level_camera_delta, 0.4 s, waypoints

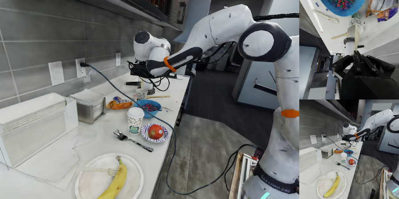R -12 235 956, 6 65 75, -100 2 7, 8. Camera 484, 5 40 91, 99 -11 0

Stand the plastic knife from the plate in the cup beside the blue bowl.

R500520565499500502492
